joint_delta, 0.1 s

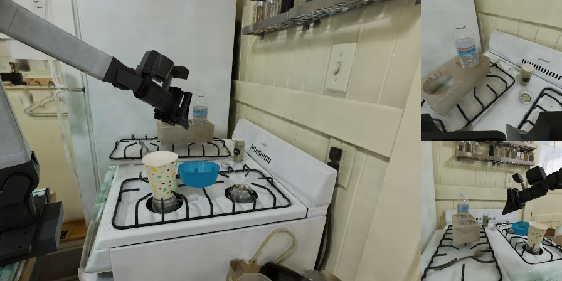R joints 7 83 55 -1 -23 -9, 403 115 188, 74 50 -45, 53 -85 -6, 51. Camera 175 -539 367, 44 84 -31, 89 -45 4

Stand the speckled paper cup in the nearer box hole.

R451422447433472469495
